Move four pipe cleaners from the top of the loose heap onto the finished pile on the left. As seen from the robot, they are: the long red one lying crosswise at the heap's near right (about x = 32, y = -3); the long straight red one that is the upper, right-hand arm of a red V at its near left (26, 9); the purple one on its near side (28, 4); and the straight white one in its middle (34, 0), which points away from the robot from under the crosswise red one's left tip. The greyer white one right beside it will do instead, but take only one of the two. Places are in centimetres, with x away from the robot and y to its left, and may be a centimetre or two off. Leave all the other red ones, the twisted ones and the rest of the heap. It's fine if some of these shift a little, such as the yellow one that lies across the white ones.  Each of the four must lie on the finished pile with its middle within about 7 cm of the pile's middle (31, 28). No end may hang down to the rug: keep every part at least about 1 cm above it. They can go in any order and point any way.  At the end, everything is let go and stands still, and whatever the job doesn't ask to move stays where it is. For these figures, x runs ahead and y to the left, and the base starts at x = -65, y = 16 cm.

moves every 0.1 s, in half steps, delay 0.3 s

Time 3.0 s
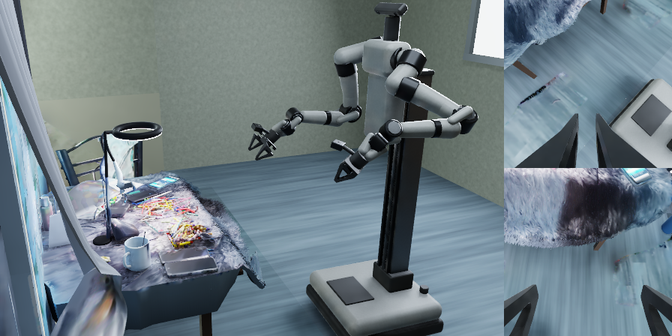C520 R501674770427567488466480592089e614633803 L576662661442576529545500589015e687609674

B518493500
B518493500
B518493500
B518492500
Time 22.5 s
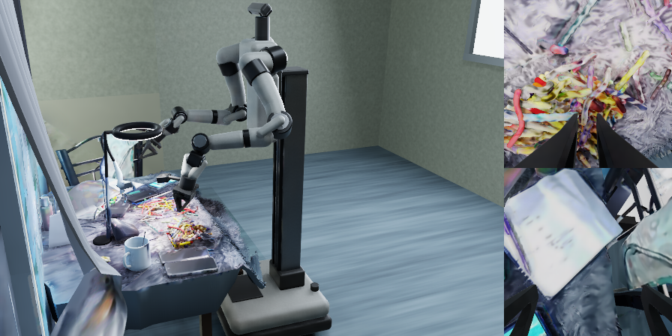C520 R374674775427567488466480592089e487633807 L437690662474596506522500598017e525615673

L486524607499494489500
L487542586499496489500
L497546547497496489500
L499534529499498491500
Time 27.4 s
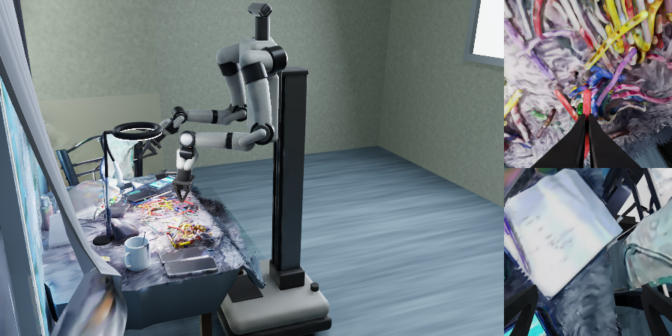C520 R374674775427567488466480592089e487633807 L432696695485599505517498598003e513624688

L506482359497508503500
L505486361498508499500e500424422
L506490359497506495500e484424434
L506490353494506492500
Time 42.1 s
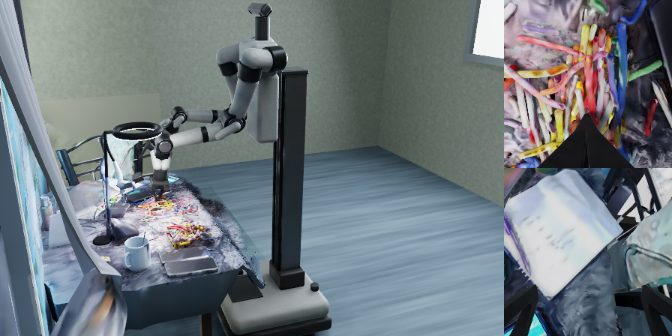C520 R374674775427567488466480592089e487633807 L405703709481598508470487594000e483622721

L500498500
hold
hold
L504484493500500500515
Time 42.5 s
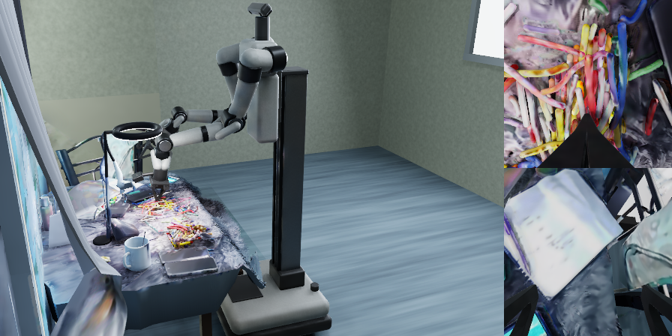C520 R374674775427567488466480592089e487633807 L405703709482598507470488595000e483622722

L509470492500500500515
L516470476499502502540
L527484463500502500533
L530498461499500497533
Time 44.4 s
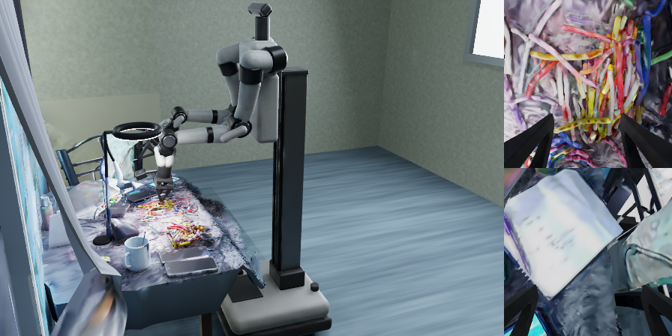C520 R374674775427567488466480592089e487633807 L409698704480598507469487594054e489625720

L501504503498498499491
L504502495496500499491
L504504493496500499491
L504502495497500497491
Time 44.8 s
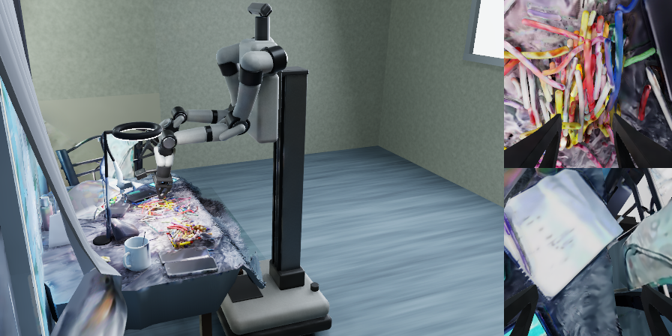C520 R374674775427567488466480592089e487633807 L408699710480598508468486594040e488625724

L502502494497500497491
L501502496498500499493
hold
hold
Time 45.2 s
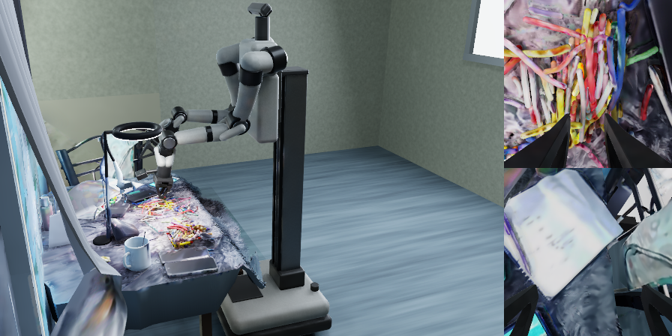C520 R374674775427567488466480592089e487633807 L409700709481598507468487594026e488625724

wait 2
L497508497500502500495
L493518496500504500495
L495522496500502500491
L495520496500500500492
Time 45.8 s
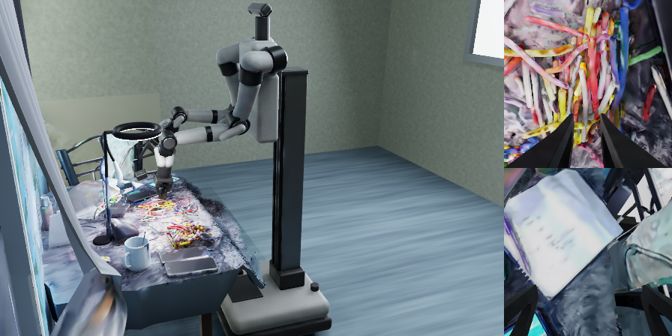C520 R374674775427567488466480592089e487633807 L408700709481598507468487594020e487624724

L496514501502500501495
L495510503
L492506504
L496506505
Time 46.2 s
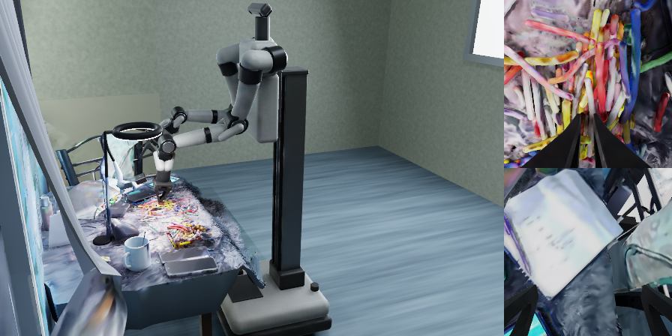C520 R374674775427567488466480592089e487633807 L408705708482598506468489594010e486624722

L496504505
L497504503
L496504505502500501495
L497502503502500501495
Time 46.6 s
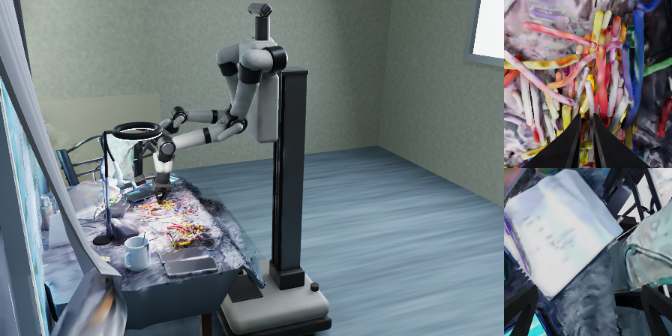C520 R374674775427567488466480592089e487633807 L407706708482598506469489594010e485623722

L499502504502500501495
L497504508
L499504508
L500502506
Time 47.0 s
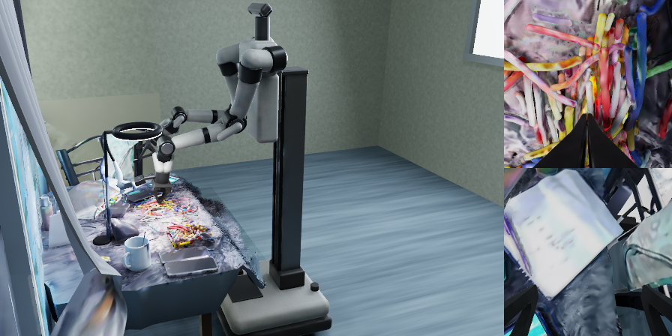C520 R374674775427567488466480592089e487633807 L407705707482598505469489594000e484623722

L500502506
L499498508
L499494510
L501486511
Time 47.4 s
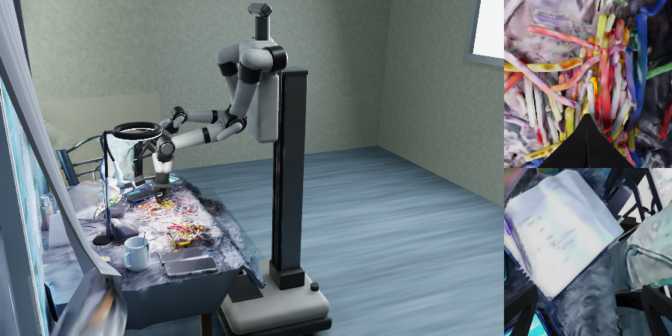C520 R374674774427567487466480592089e487633807 L407706707482598505468489594000e484623722

L501480511
L499486508
L499494504e498498512
L501498504
L499496508
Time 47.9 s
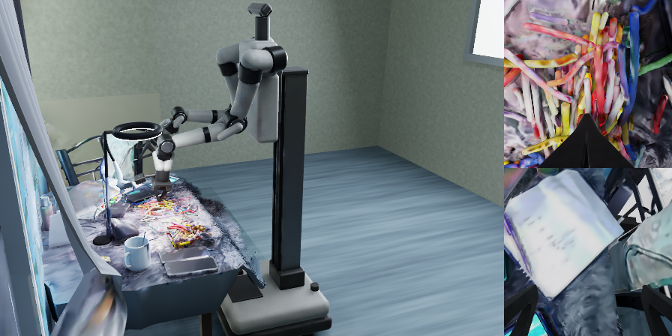C520 R374674774427567487466480592089e487633807 L407703708482598506468488594000e485623723

L501496503
hold
hold
hold
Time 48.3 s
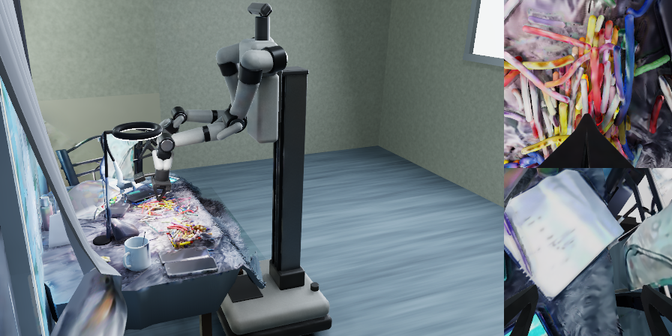C520 R374674774427567487466480592089e487633807 L407703709482598505469489594000e485623724

hold
hold
L500500500500500500520
L500500500500500500520
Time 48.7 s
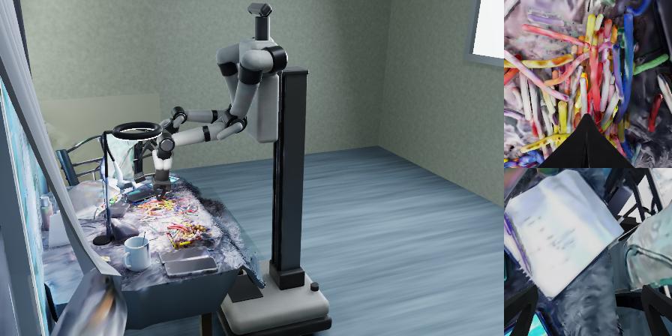C520 R374674774427567487466480592089e487633807 L407703709482598506469488594000e485623724

L500500500500500500513
hold
hold
hold
hold
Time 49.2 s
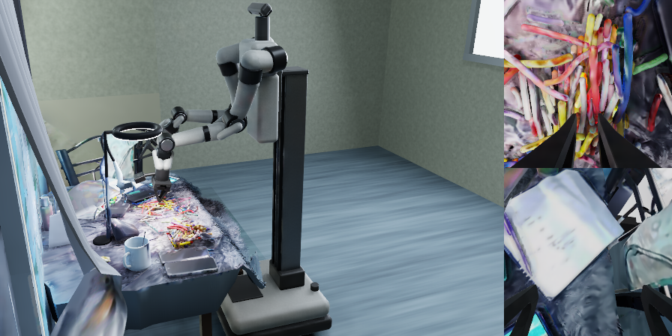C520 R374674774427567487466480592089e487633807 L407703709482598506469488594018e484622724

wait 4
L489500494500500500496
L482500492
L475494492
L478490497
L482496496
L487502496
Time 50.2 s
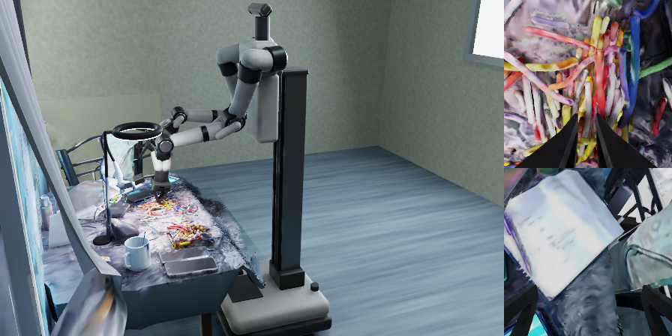C520 R374674774427567487466480592089e487633807 L405703708482598507468488594015e482621723

L485502495
L479498493
L481496494
L486494497
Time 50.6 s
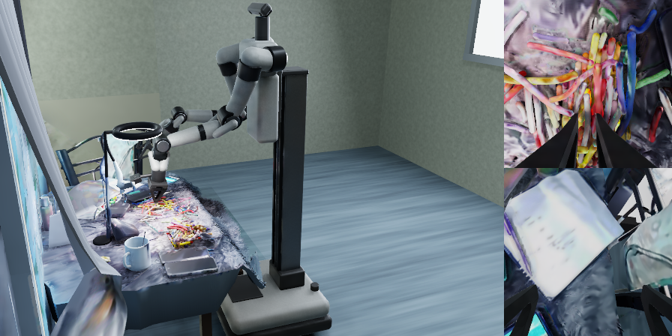C520 R374674774427567487466480592089e487633807 L403704707482598507468488594015e479619721

L492496499
hold
hold
hold
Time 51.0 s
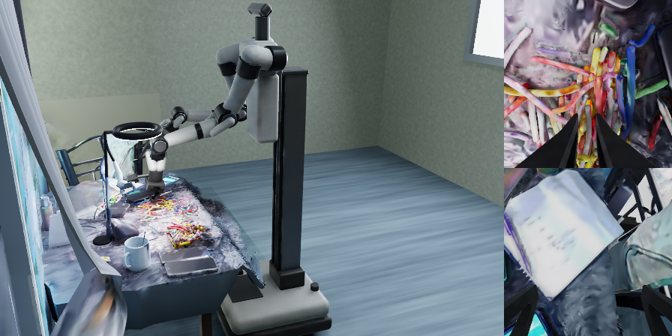C520 R374674774427567487466480592089e487633807 L401703706482598507468488594015e477617720

hold
hold
hold
hold
hold
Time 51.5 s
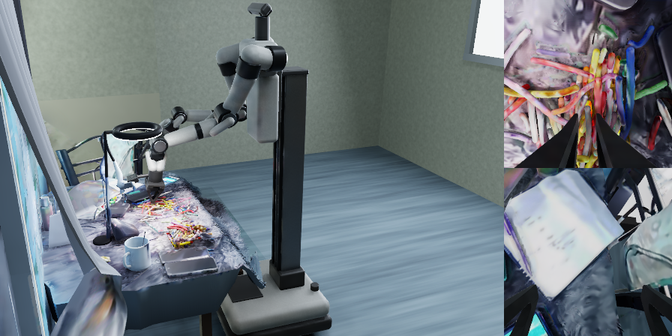C520 R374674774427567487466480592089e487633807 L400703706482598506468488594015e476616720

L497502501500500500495
L495504503500500500495
L497504501
L498502499
L499504497
L501506498
L501504498
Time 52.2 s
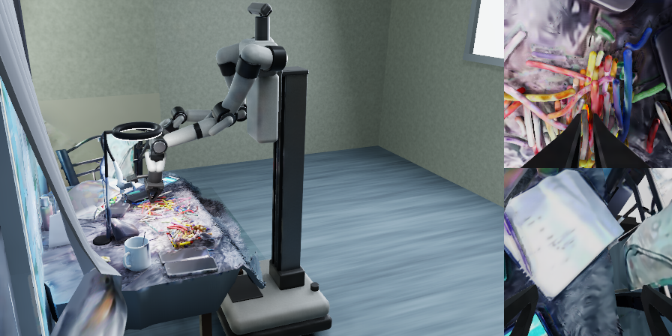C520 R374674774427567487466480592089e487633807 L400704706482598507468488594010e475615720

L501502498
L501502498
L499502497
L501504498
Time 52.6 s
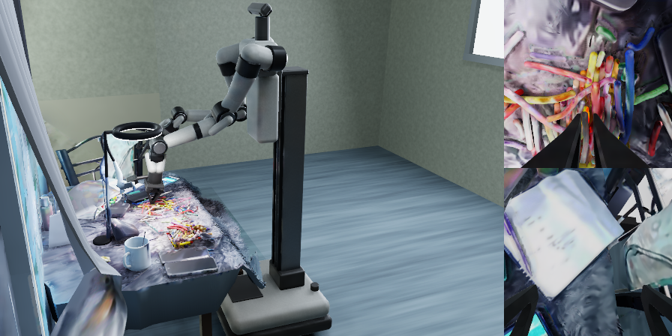C520 R374674774427567487466480592089e487633807 L400705706482598507468488594010e475615719

hold
L500504500
L500504500
L500500500
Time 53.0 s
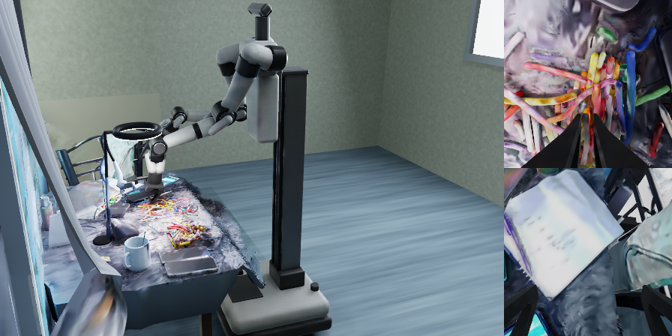C520 R374674774427567487466480592089e487633807 L400705706482598507469488594010e474614719

L500500500
hold
hold
L502500501
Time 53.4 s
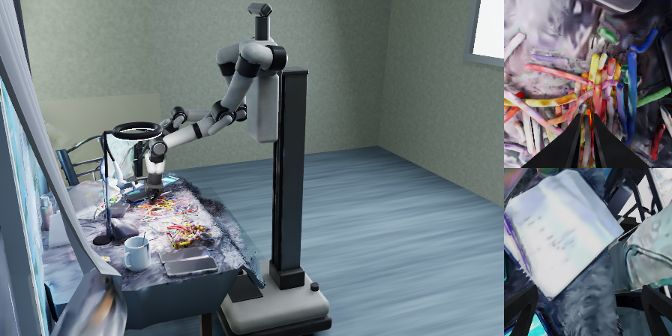C520 R374674774427567487466480592089e487633807 L400706706482598507469488594010e474614719

L504500501
hold
L504500501
L504500501
L504502501
L503502499
L503504499
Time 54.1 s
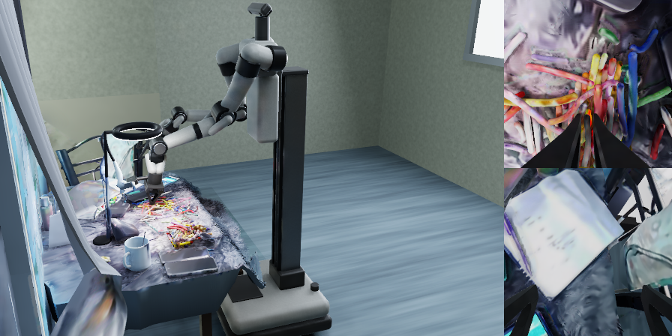C520 R374674774427567487466480592089e487633807 L400706706481598507468488594010e474614719

hold
L500502500
L499504502
L500504500
L500504500
L500500500
hold
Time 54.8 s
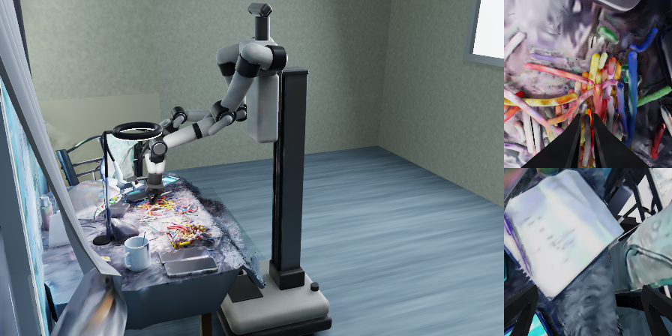C520 R374674774427567487466480592089e487633807 L400706706482598507469488594010e474614719

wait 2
L504502501
L506500502
L506500502
L504500501
hold
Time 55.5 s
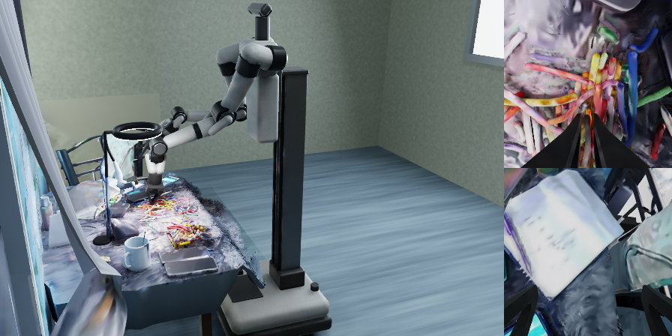C520 R374674774427567487466480592089e487633807 L400706706481598506468488594010e475615719

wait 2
L503504499
L503506499
L500504500
L501506498
L500506500
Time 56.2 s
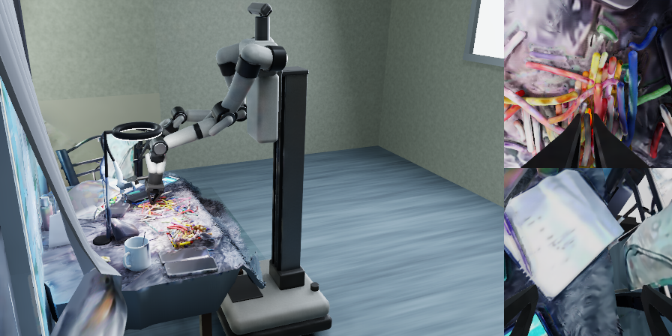C520 R374674774427567487466480592089e487633807 L400706706481598506469488594010e475615720

L500504500
L500504500500500500495
L500504500500500500495
L501504498499500502495
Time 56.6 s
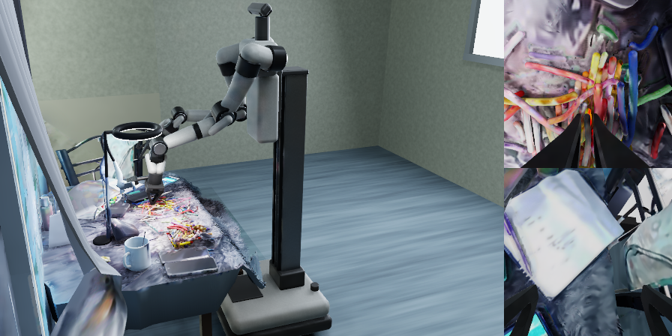C520 R374674774427567487466480592089e487633807 L400706706482598507469488594010e474614719

L501506496
L506506496
L504504495
L506504496500498500506
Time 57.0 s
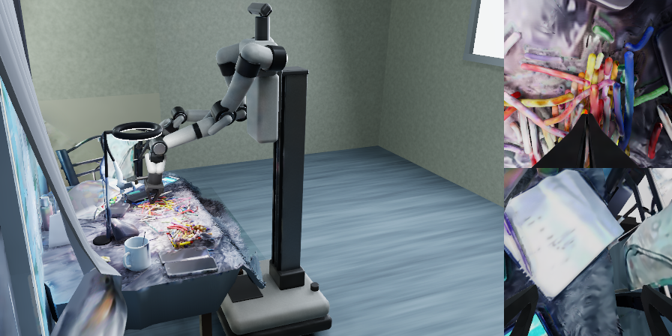C520 R374674774427567487466480592089e487633807 L400706707481598507469488594002e474614719

L503500497
L503496497
L503494497
L501496498
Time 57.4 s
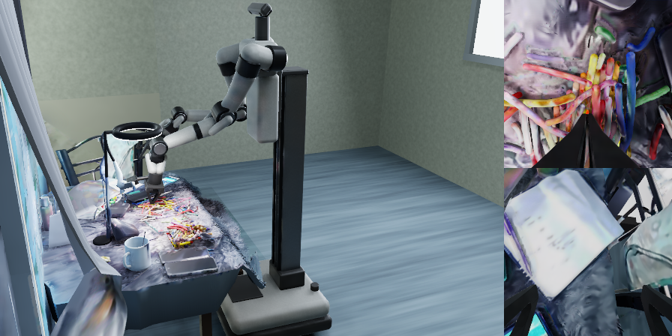C520 R374674774427567487466480592089e487633807 L400706707481598506469488594002e475615720

L498496499
L496496499
L498496499
L496496499
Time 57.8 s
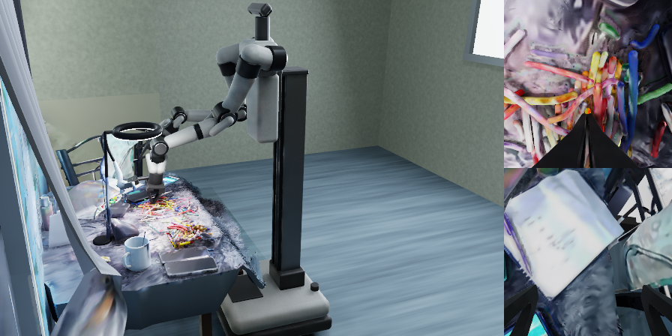C520 R374674774427567487466480592089e487633807 L401706706482598506468488594002e475615720

L496496499
L496496499
L496496499
hold
L496496501
L494494500
L488492498
L484494499499500504500
L478494497497500508500
L475492498497502509500
L483494501
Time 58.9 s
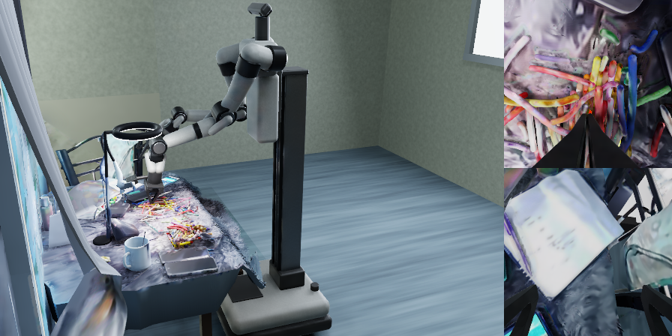C520 R374674774427567487466480592089e487633807 L399705705481598506468488594002e475614719

L484492499
L480488497499500504500
L478478497
L485476499
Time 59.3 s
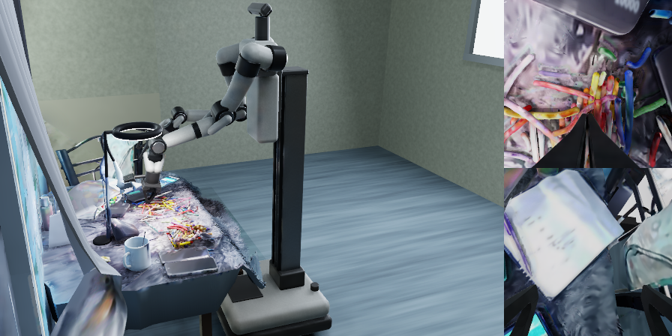C520 R374674774427567487466480592089e487633807 L395704704477597505469488594002e473613719

L492482499
L495494503
L503504505
L501502504
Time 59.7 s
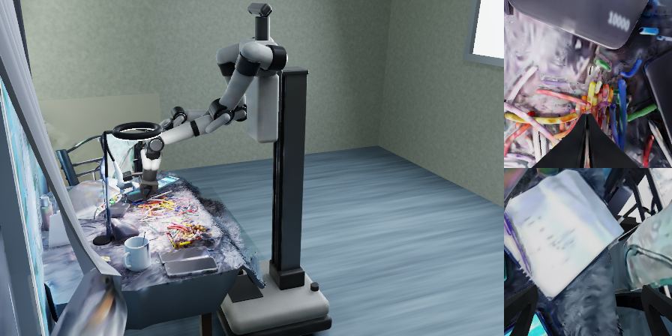C520 R374674774427567487466480592089e487633807 L392700703475597504469488594002e472612718

L501500504
L501502504
L501502504
hold
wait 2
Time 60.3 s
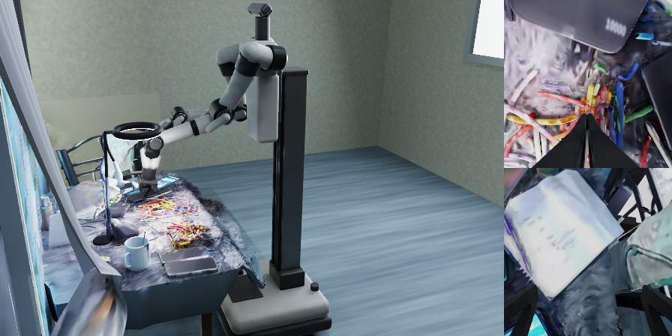C520 R374674774427567487466480592089e487633807 L393700704476597504469488594002e472612719

hold
L504480493495502509500
L508460490491502516500
L546466469492512512500
L585482446495522503500
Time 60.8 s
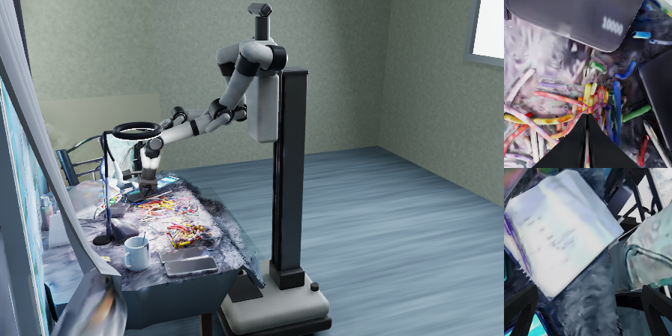C520 R374674774427567487466480592089e487633807 L392698704473596503471489595002e476615718

L607494418495528496500
L608496407493532496500
L600494400491534495500
L593492398494532494500
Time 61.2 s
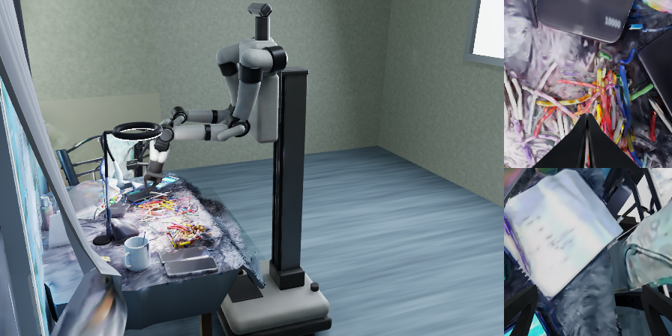C520 R374674775427567488466480592089e487633807 L403691696467594503485491598002e493625711

L579494387492530491500
L563490380492530493500
L545488376492528491500
L537492373493524489500
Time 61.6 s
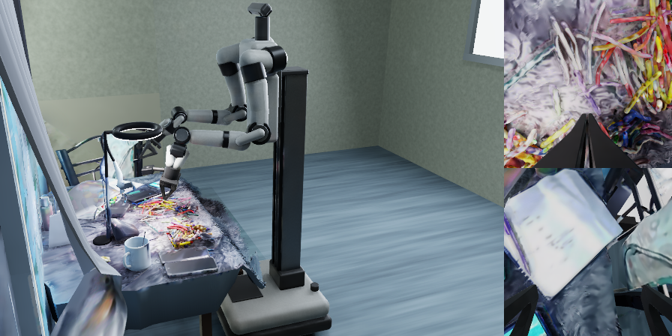C520 R374674775427567488466480592089e487633807 L422690676472596506507496600002e510623688

L527516393494518487500
L521538423494514485500
L511542468496508486500
L500532494499504491500e465490503
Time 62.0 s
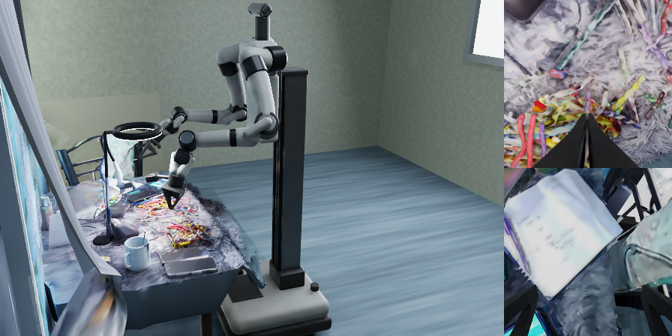C520 R374674775427567488466480592089e487633807 L429690651479598505524500597002e514613672

L489512507
L489498501
L494496498500498500514
L497496497500498500511
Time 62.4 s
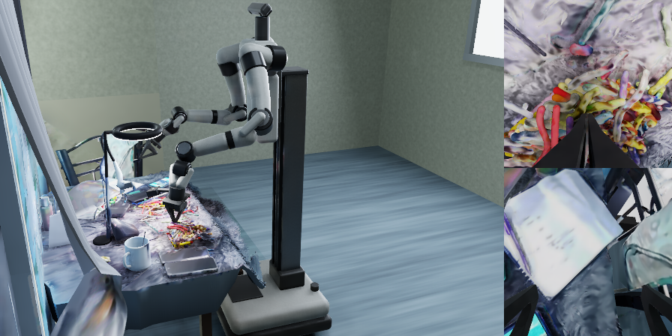C520 R374674775427567488466480592089e487633807 L432698648487599505528499596002e509609670

L496496499500500500507
hold
hold
hold
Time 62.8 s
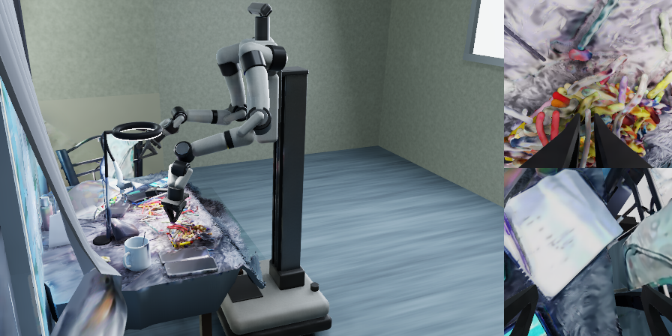C520 R374674775427567488466480592089e487633807 L431698647487599504528499596012e508609670

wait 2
L502478501501500503500
L502458501502500507500
L516436501502500513527
L542430501503500518527
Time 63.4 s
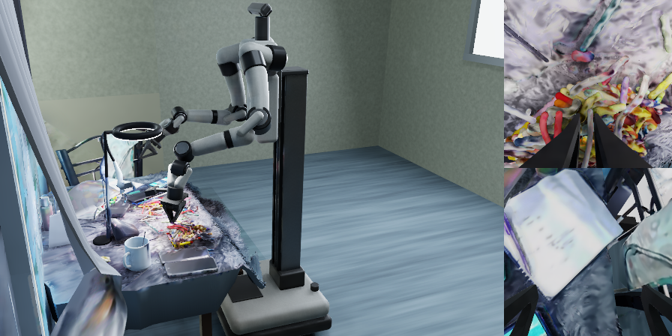C520 R374674775427567488466480592089e487633807 L431696648487599505528499596012e511609669

L571448507503500518540
L591470513506502515539
L576492519506502508540
L553500517503502505523
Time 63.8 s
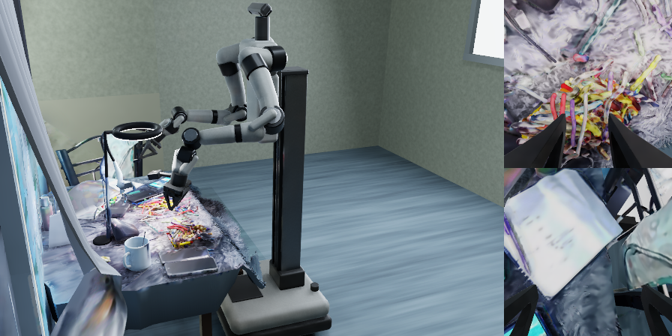C520 R374674775427567488466480592089e487633807 L434680648472596507527501596049e524607666

L520500515501502503509
L506500506
hold
L498496499
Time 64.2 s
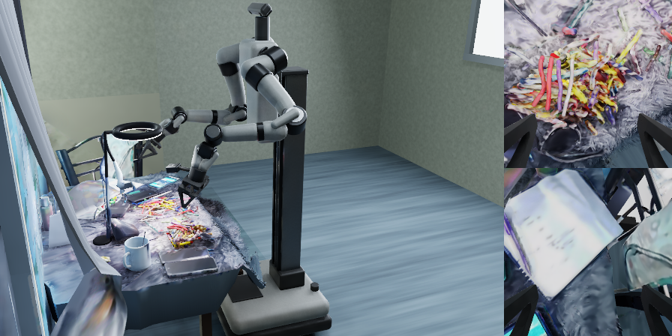C520 R374674775427567488466480592089e487633807 L446678650468594510526499596088e539608667

hold
hold
hold
hold
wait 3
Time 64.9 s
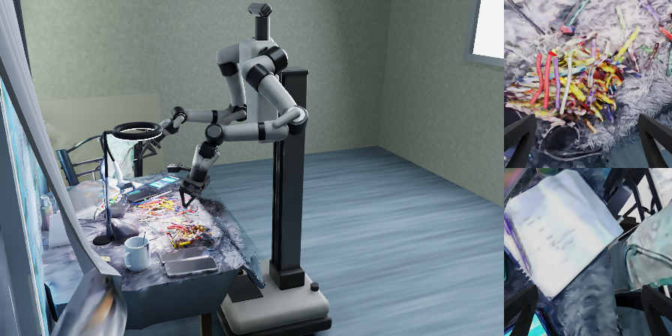C520 R374674775427567488466480592089e487633807 L446678650468594510527499596088e539608667

hold
hold
hold
hold
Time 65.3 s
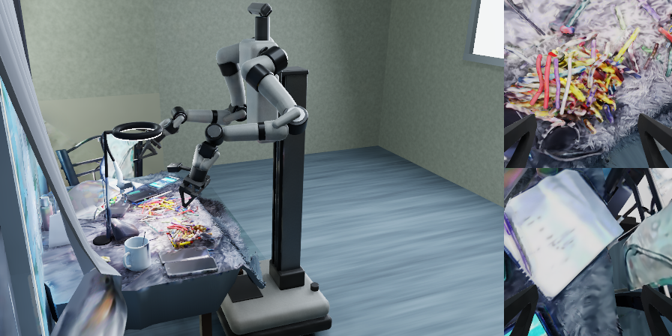C520 R374674775427567488466480592089e487633807 L446678650468594510527499596088e539608667

hold
hold
hold
hold
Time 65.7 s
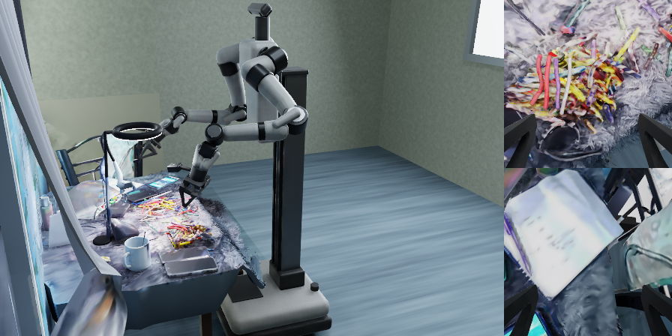C520 R374674775427567488466480592089e487633807 L446678650468594510527499596088e539608667

hold
hold
hold
hold
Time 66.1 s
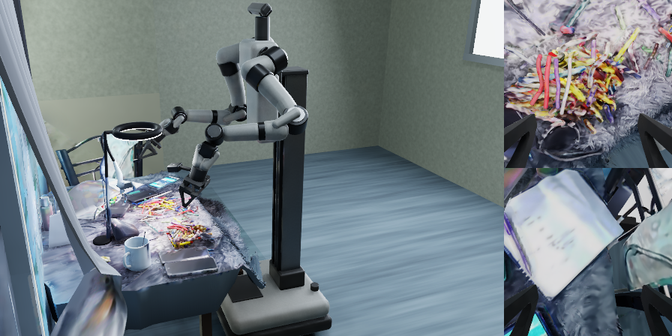C520 R374674775427567488466480592089e487633807 L446678650468594510527499596088e539608667

done
